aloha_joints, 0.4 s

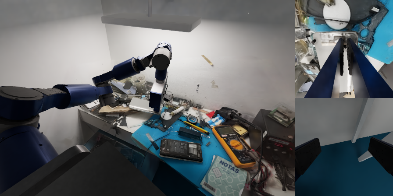R joints -103 78 102 -103 22 44 -13, 570 -401 -213, 75 -2 -66, 0 -100 3, 86. L joints -147 -67 142 -103 -55 121 5, 512 345 68, 7 11 -99, -89 -43 -11, 5. Torso joints 369. Base. Head 41 38. Camera 101 37 526, 59 53 -61, 66 -75 -1
[-2.570, -1.175, 2.473, -1.793, -0.963, 2.115, 0.082, 0.05, -1.803, 1.354, 1.780, -1.799, 0.390, 0.766, -0.219, 1.00, 0.369, 0.000, 0.000, 0.000, 0.720, 0.660]

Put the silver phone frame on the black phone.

[-2.737, -1.495, 2.766, -1.598, -1.145, 1.894, -0.286, 0.00, -1.803, 1.354, 1.780, -1.799, 0.390, 0.766, -0.219, 1.00, 0.369, 0.000, 0.000, 0.000, 0.718, 0.659]
